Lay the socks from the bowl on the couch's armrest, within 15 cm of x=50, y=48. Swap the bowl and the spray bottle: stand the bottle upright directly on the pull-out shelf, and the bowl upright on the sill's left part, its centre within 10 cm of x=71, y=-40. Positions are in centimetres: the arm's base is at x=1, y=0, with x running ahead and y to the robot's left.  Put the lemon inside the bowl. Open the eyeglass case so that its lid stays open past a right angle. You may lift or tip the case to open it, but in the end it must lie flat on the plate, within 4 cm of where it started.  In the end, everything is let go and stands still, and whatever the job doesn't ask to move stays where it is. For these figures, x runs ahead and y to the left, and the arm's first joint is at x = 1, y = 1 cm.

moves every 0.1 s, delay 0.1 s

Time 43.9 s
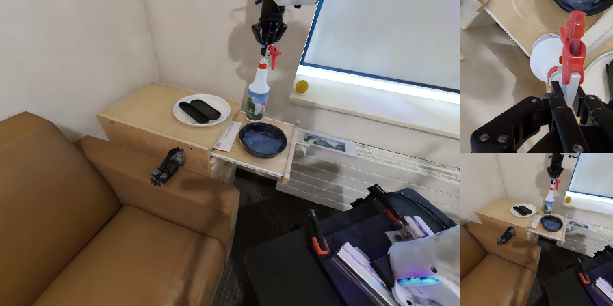C545 R538557434500600499410500457017e585464327

R500504501
R501504501
R501505501
R500506501
R500505501
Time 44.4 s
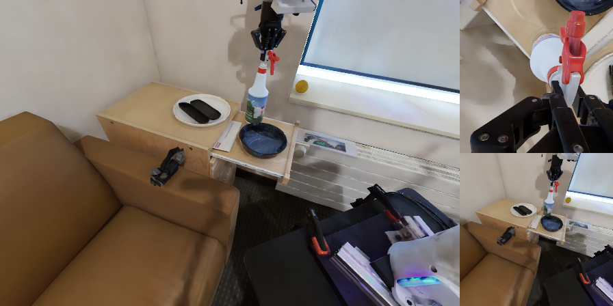C545 R538560434500600499410500457017e585464327

hold
hold
hold
hold
R500499500500500500538
R500499500500501500538
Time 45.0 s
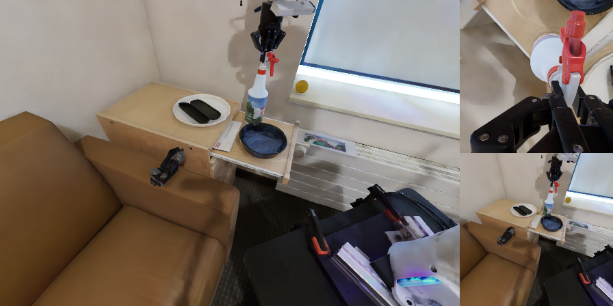C545 R539561435500600500410500457017e585465327

R500498500500500500538
R500498500500500500529
R500485500499500500520
R500472500499500500512
R498462493499504501500
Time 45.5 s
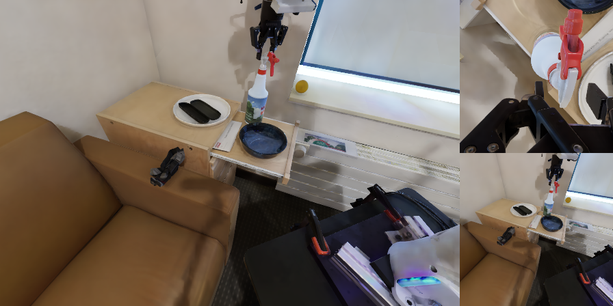C545 R539555435501600500410501457055e585463326

R496464486500508503500
R495481478500512504500
R494494473500516506500
R493503473501518506500
R494502473501517506500
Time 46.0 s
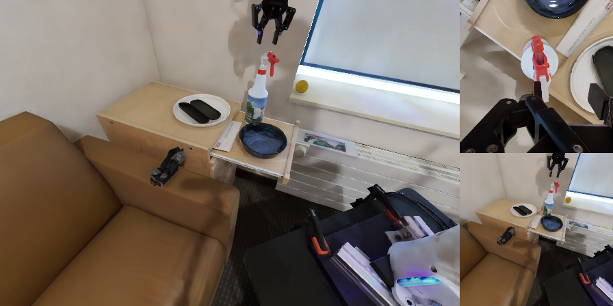C545 R536545425493600501402493481055e588454316

R495502471501517506500
R497506471501517506500
R501512470501516505500
R503515470501516506500
R506519472501514505500
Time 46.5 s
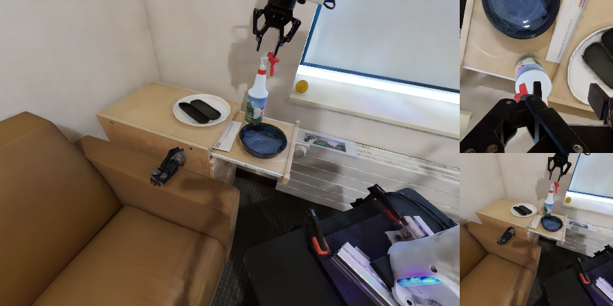C545 R535549410484599506402484512055e591445303

R509521474501512504500
R509523477500511504500
R510523479501509504500
R512524480501508503500
R513524481501507503500
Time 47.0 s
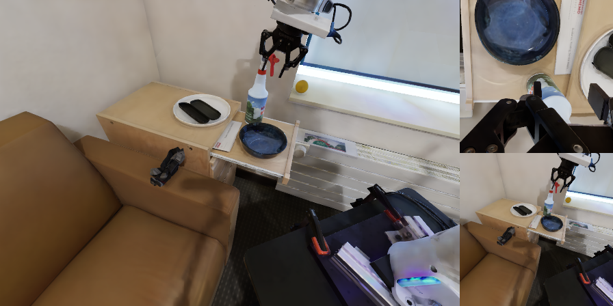C545 R540561398480597511407478530055e593441296

R513525482500507503500
R513525483500506502500
R513525483500506502500
R513524483501506503500
R513525482501506503500
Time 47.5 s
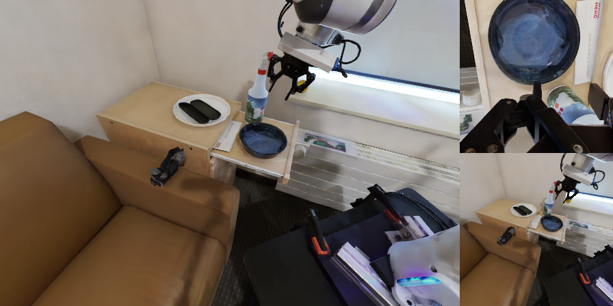C545 R547575389478597514413474541055e594441295

R513525482501506502500
R512525483500506502500
R512525484500506503500
R513526484501506503500
R513526484501507502500
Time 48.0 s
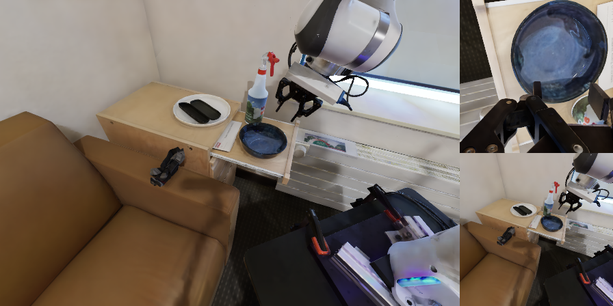C545 R555588379476596517419470551055e593442297

R511524485500506502500
R509519488500504502500
R508514492501504502500
R503508496
R501507496
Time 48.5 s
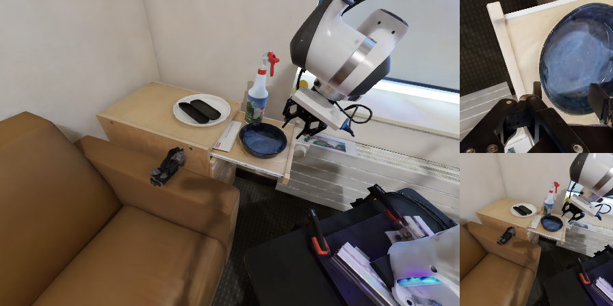C545 R560597373475595520424469557055e592445303

R502507496500502501500
R504509495
R502507498500502501500
R501505498
R502505497500501501500
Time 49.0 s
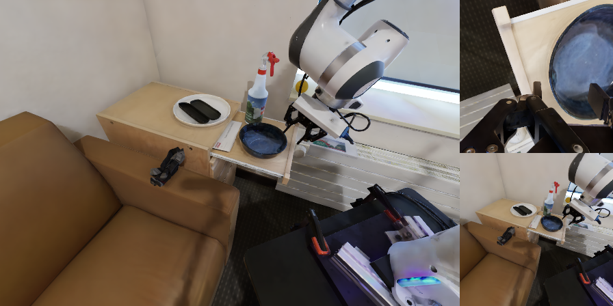C545 R561600370475595520426468559055e593447307

R502506497500502501500
R502506498
R500503500
hold
hold
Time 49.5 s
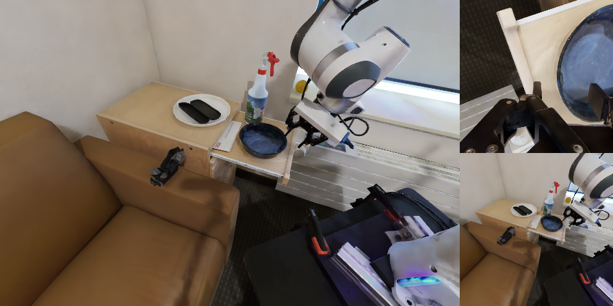C545 R562602369475595521427468560055e593449311

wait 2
R497510502
R495520504
R494527506
R495522507
R494515504
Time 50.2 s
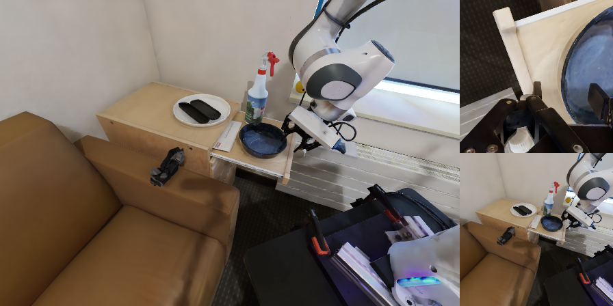C545 R560611371475595520427468561055e590454317

R497507502
R498508503
R498508503
R497510502
R497509502
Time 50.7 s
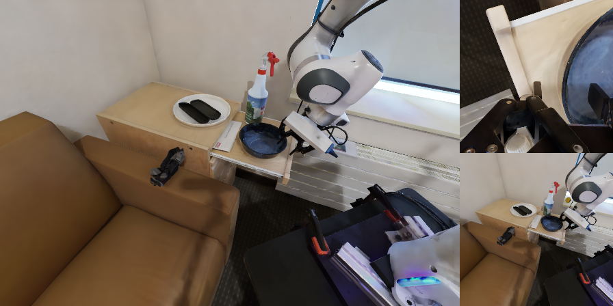C545 R559615372475595520427468561055e586457320

R498507503
R498507503
R498508502
R498505501
R499502501
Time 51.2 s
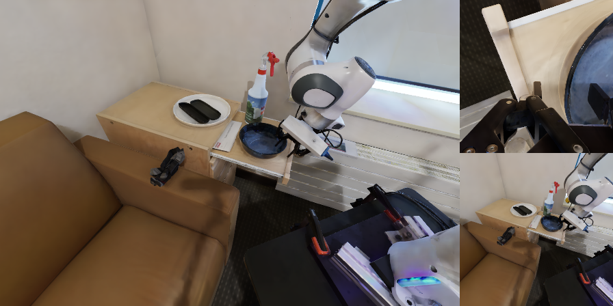C545 R558619372475595520427468561055e583460322

hold
hold
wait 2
R500501500500500501460
R499502500500500501460
R500502500500500500460
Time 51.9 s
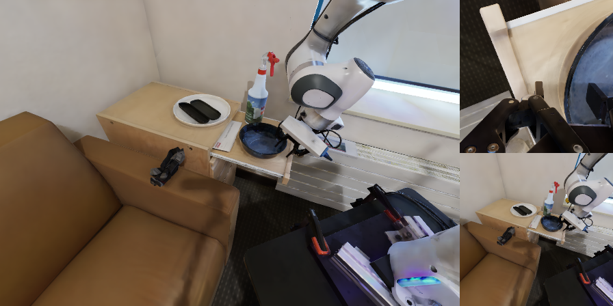C545 R558619373474594520428467560042e583460322

R500501500500500500460
R499500500500500500467
R500500500500500500476
R500500500500500500485
R500500500500500500492
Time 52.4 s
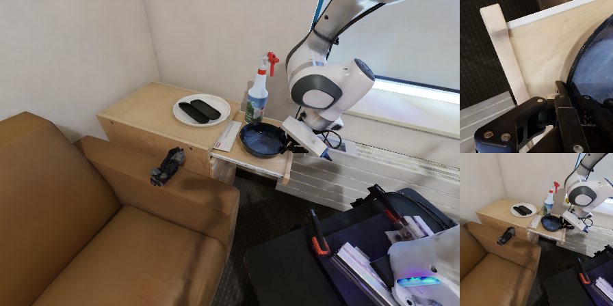C545 R558619373474594520427467560008e585458321

R500500500500500500492
R501486501500500500492
R502472501
R511463506501501500492
R519466509501502501492
R526480510500503501492
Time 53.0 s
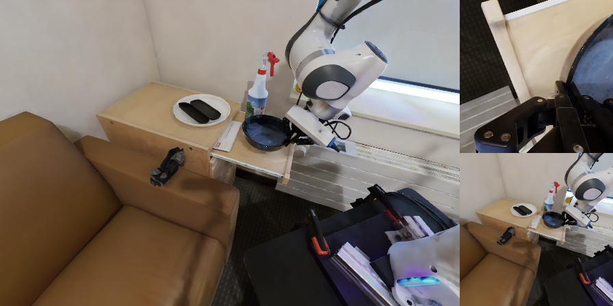C545 R563607375475594522428467562008e591453317

R526487511500503501492
R525488513500503500492
R525487513500503500492
R527487512500503500492
R527488512500503501492
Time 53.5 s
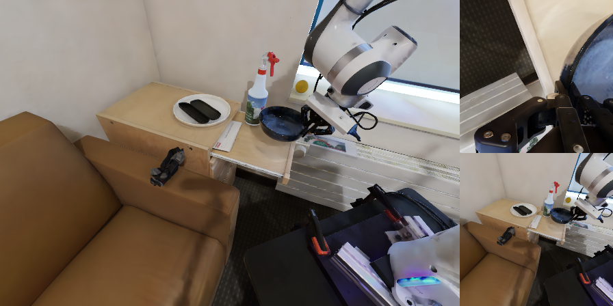C545 R577602380477595523432468566008e598448311

R527489515500503501492
R527489514500503501492
R526488515500503500492
R525488516500503500492
R524490519500503500492
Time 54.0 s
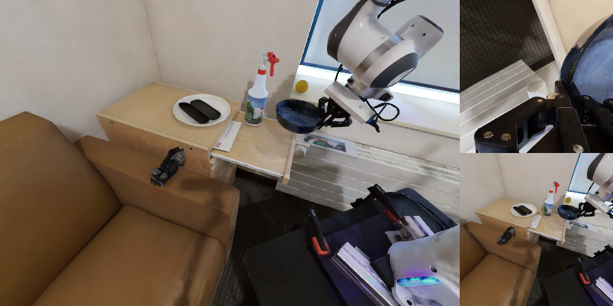C545 R592597388478595524437468570008e602446309

R523491520501503501492
R523492522501503501492
R523492523500503501492
R521493524500503500492
R520493525500503500492
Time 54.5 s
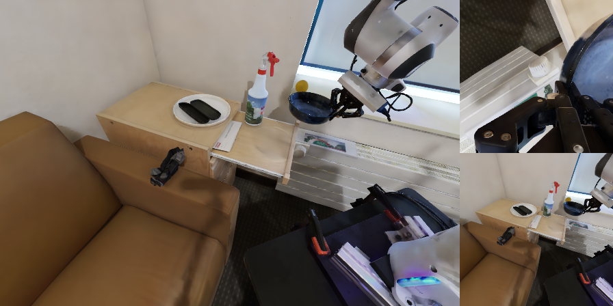C545 R605594398479594525441467574008e605447310

R519495526500503500492
R519495527500503500492
R518495528500504500492
R516496528500504500492
R515496530500503500492
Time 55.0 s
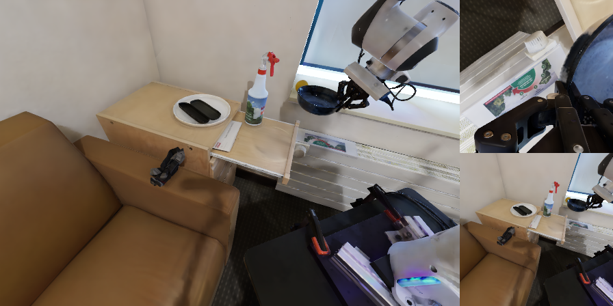C545 R615592411481595527446467578008e607451316

R515497531500503500492
R514497531500503501492
R514497531501503500492
R514498531501503500492
R514498531500504500492
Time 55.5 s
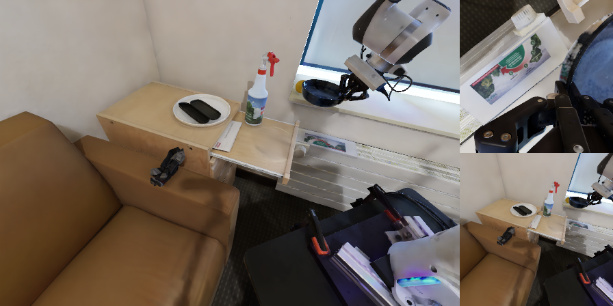C545 R623592426483594528451467581008e608457324

R513498532500503501492
R514497532500503500492
R513497532500503500492
R514498532500503500492
R512498530500503500492
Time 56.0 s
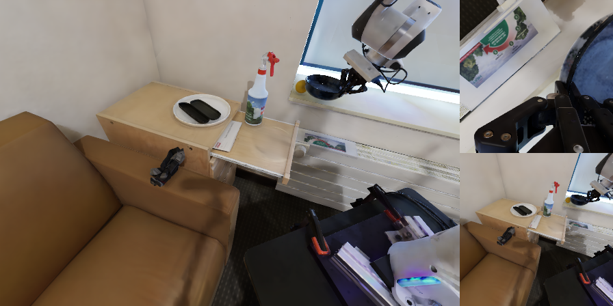C545 R631592442484594529456467584008e609465331

R511499526500503500492
R508500519
R504505513500501500492
R503509508
R502510506
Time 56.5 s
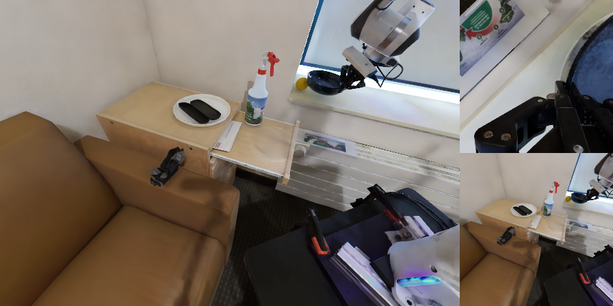C545 R635594450485594529459467585008e610472336

R501509506500501500492
R500508505
R499509503
R499509501
R498510501
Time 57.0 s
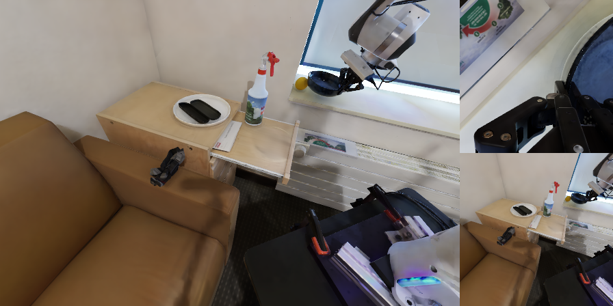C545 R636597452486595529460467586008e611475338

R498508502
R498501504
R497499502
R497499502
R498499502
R498499502
R498499502
R498499502
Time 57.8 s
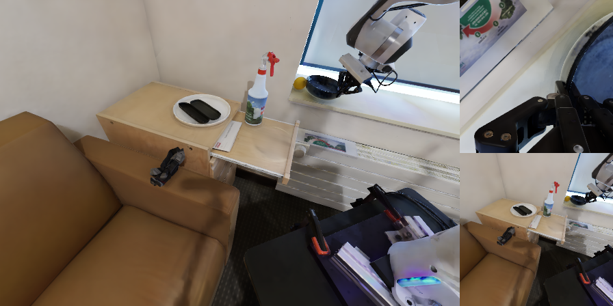C545 R636599452486595529460468586008e611476339

R498499502
R498499501
R498499501
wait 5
R508491497
R517483494
R529486489
R535495486
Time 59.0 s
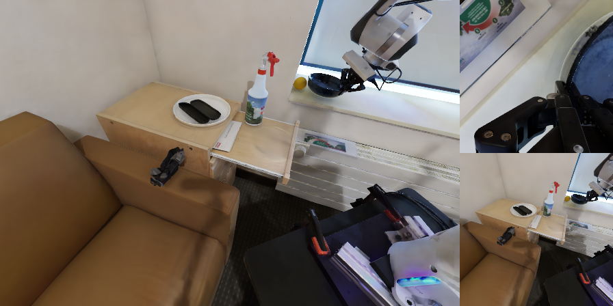C545 R641594451485594530459466585008e613475338

R524504490
R517502494
R516499495
R522500492
R520500492
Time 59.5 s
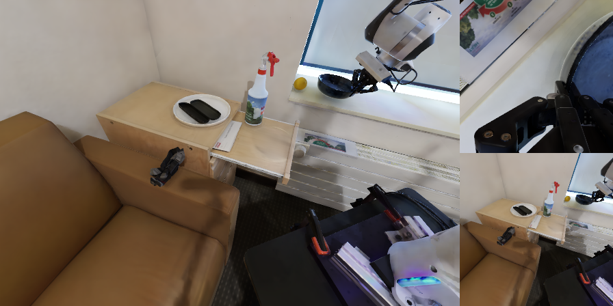C545 R651595447485594530459467585008e617474337

R512502495
R508503496
R510505496
R511503496
R508504498
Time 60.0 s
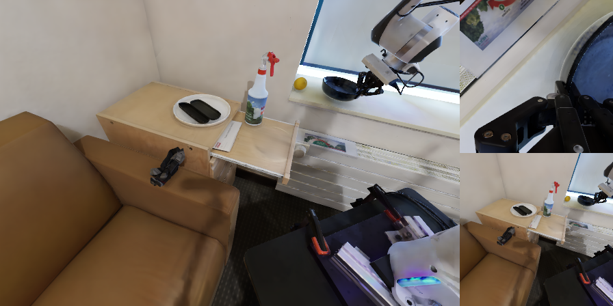C545 R655597445485594530459467585008e619475337

R504506498
R504508499
R506504498
R506501498
R505501497
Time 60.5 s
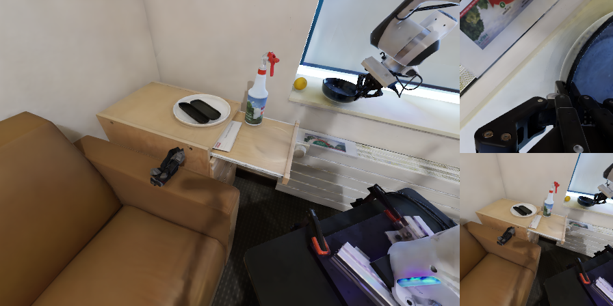C545 R655599446485594530459467585008e620476337

R504501497
R504501497
R504501497
R503501498
R502501498
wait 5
R500500499500500500540
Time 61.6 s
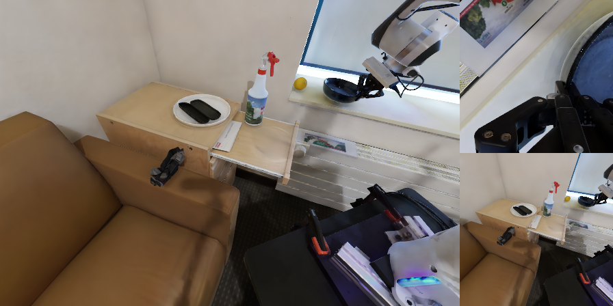C545 R656599445486594530460467585008e620475337

R500499499500500500540
R502486495500500500540
R504473492500500500540
R499460492499502503540
R494458494499504505540
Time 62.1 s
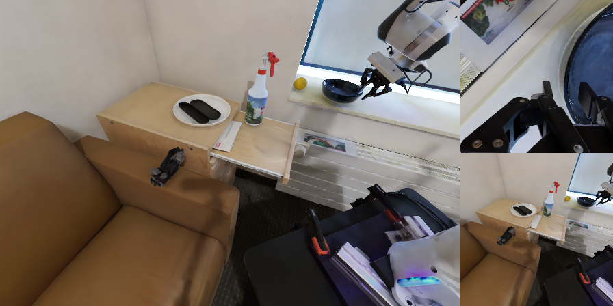C545 R657589443485594530462466586044e619471334

R483474507498508508540
R475489516497511510536
R471500525497511511528
R473500526498511511519
R473497524498511512511
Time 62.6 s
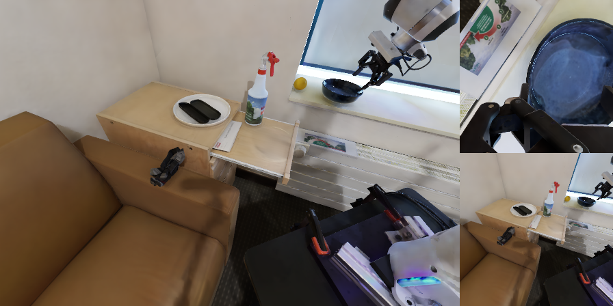C545 R644581451473592530488466593088e617470334

R472497524498511512500
R472498524498511512500
R473499524499512512500
R472498524499512512500
R472497524498511511500
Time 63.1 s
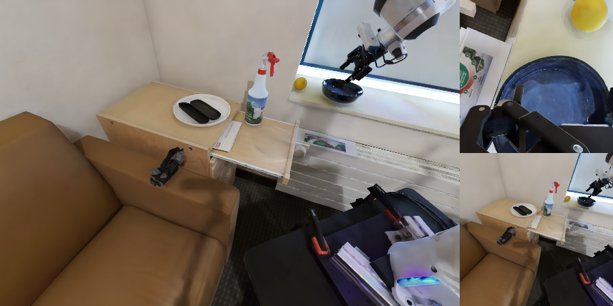C545 R631580462462586534514469594089e617476338

R472498525498511511500
R472499525498511511500
R484500515499506507500
R487502513500504505500
R485502513499505506500
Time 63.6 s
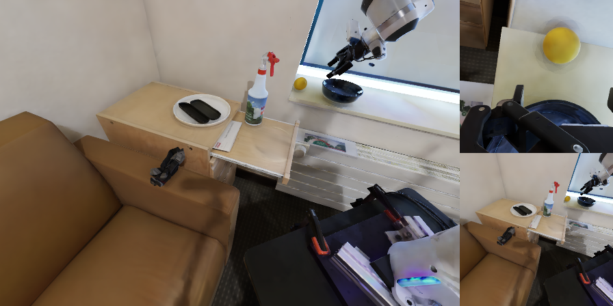C545 R620580471456581538533476591089e616483342

R482504516500505506500
R490503511500503503500
R494503507
R494505506500501502500
R492507507
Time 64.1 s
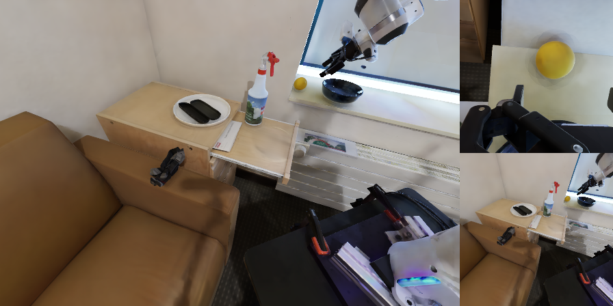C545 R615583475453579539539479590089e615487344

R494506507
R494502506
R494503506500501501500
R495505506
R495505506501501501500
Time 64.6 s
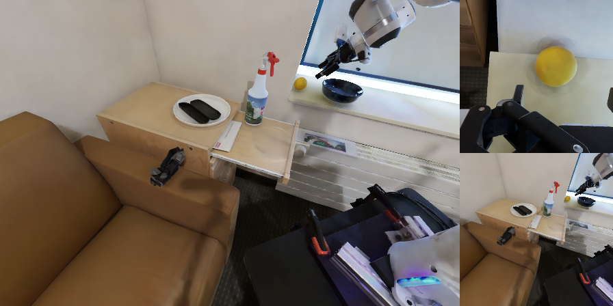C545 R612586477453579539540480589089e614490345

R497501504
R498499502
hold
hold
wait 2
R495507504500499501500
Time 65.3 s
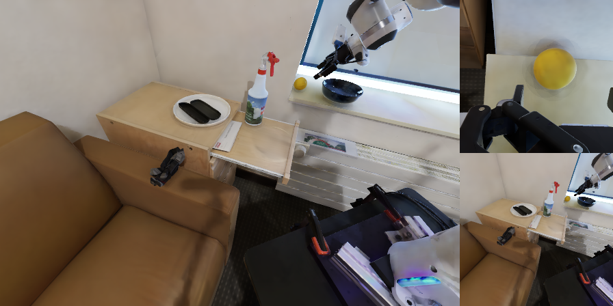C545 R611586478453578540541479589089e614494346

R490516507500499501500
R488522510501498501500
R489521510
R489517510
R490516510500500501500
